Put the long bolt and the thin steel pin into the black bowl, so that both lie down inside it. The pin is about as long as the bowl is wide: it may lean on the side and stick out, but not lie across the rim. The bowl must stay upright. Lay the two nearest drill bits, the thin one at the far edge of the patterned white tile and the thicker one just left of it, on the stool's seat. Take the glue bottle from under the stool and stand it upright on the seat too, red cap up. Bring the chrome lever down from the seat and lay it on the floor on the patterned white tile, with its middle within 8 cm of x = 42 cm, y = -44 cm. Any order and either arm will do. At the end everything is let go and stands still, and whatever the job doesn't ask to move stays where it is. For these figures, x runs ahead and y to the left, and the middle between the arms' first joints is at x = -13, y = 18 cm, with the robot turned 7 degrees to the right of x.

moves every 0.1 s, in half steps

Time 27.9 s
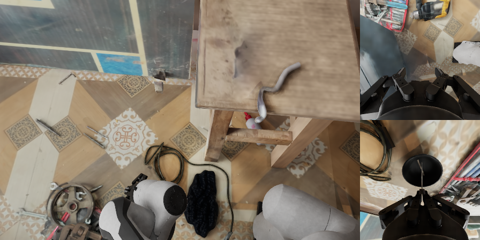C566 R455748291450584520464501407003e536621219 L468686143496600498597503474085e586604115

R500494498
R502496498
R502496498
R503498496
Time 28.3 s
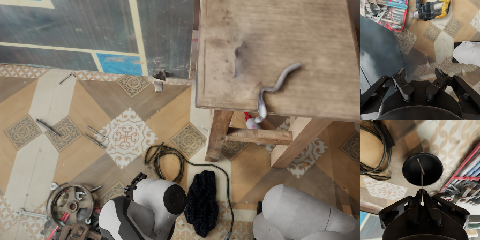C566 R455748291449584520464501407003e537621219 L468686143496600498597503474085e586604115

R503498494
R503498494
R503498494
R505498497
R505500497
R506500499
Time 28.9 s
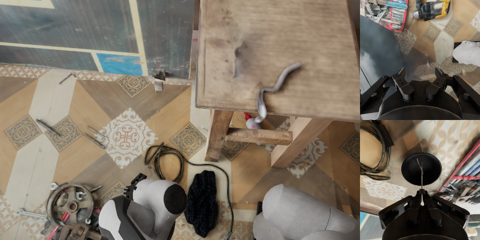C566 R455748290449584519464500407003e537621219 L468686143496600498597503474085e586604115

R506500499
R504500501
hold
hold
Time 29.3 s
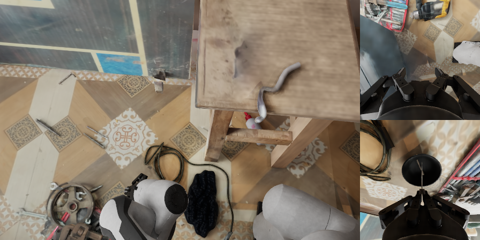C566 R455748290449584519464500407003e537620219 L468686143496600498597503474085e586604115

hold
hold
R500500502500500500523
R500500502500500500523
R499482504500500498523
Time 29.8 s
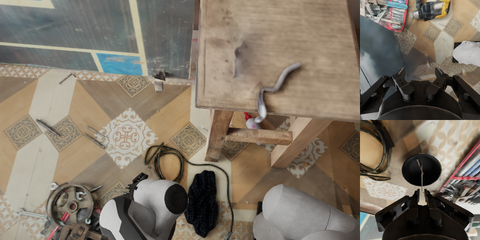C566 R455748290449584519464500407016e537620219 L468686143496600498597503474085e586604115

R497464506500500498511
R477450530496502489500
R462448546491504484500
R457456548488508486500
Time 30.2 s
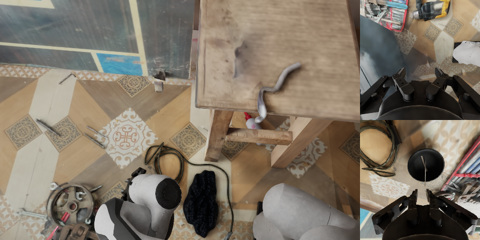C566 R454743294455587520464502407026e538616226 L468686143496600498597503474085e586604115

R436466566484510487500
R443480563488510488500
R427496585486512477500
R414510603483514469500
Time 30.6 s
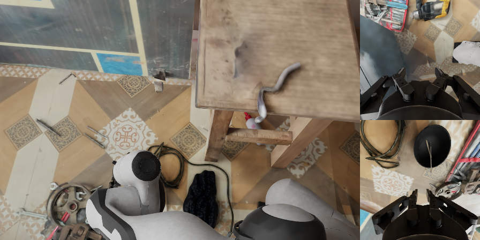C566 R447738303460590515461498408026e536612236 L468686143496600498597503474085e586604115

R399516629483518459500
R390524656488520453500
R388534670491520448500
R391562666493518444500
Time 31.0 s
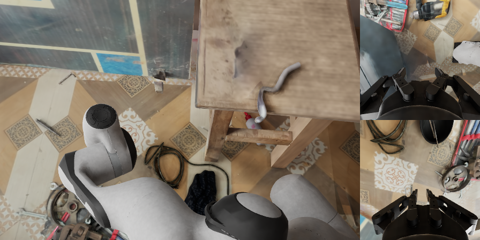C566 R430732322476597501454490412026e521624244 L468686143496600498597503474085e586604115

R399584655495516444500
R428590612499512455500
R454622577502510464500
R476644547503508472500
